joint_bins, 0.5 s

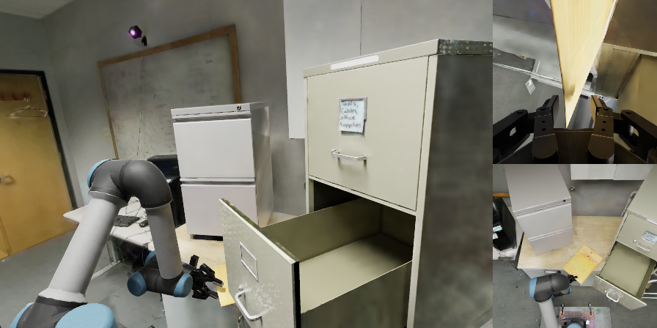R joints -166 -46 132 -173 -164 -9, 428 1 18, 22 -93 -28, 26 -22 94, 40. Camera -190 -596 690, 80 55 -23, 55 -83 -8

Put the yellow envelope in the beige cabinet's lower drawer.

125 132 128 113 128 117 121
